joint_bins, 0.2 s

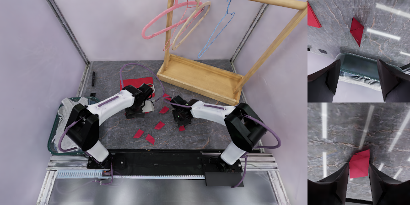R joints 41 100 56 -35 7 26, 223 -108 18, 22 5 -97, 27 -96 1, 34. L joints -36 96 69 -61 -19 43, 268 208 108, 21 24 -95, -95 -16 -25, 63. Camera -99 27 857, 49 4 -87, 3 -100 -3

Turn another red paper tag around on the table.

126 125 130 117 136 173 81 128 128 128 128 128 128 194
